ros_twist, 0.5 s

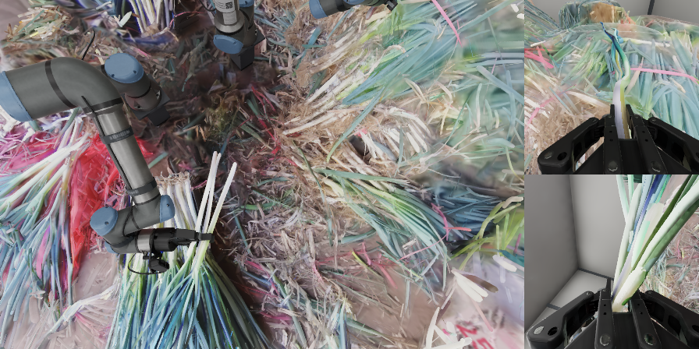R 693 -373 438, 58 80 15, 31 -4 -95, 22. L 406 631 522, 0 83 -56, 100 1 0, 21. Camera 779 -277 1342, -16 17 -97, 62 79 4

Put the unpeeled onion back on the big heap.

right_twist: {linear: {x: -0.024, y: 0.406, z: -0.062}, angular: {x: -0.12, y: 0.01, z: 0.43}}
right_gripper: {position: 0.021}
left_twist: {linear: {x: 0.000, y: 0.000, z: 0.000}, angular: {x: 0.00, y: 0.00, z: 0.00}}
left_gripper: {position: 0.020}
